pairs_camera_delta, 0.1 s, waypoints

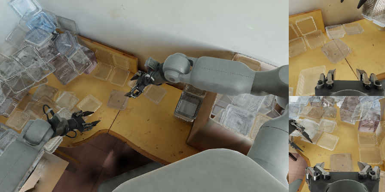R -73 -39 979, -62 21 75, 27 -84 46, 88. L -234 101 1016, 57 -15 81, 64 69 -32, 55. Camera 1080, 0 -43 -90

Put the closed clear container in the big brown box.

R: position x=-16 y=+14 z=+33 rotation rx=-0.8 ry=+3.1 rz=-3.1 grip=+1 | L: position x=+1 y=+2 z=+0 rotation rx=-0.3 ry=+0.3 rz=+0.1 grip=-7
